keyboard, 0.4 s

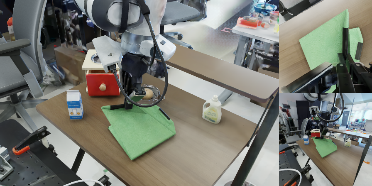R -30 439 584, -17 99 -3, -34 -3 94, 8. Camera 568, 0 57 82, 100 0 0

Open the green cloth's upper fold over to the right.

> d27 r12 s31 i12 j11 x7
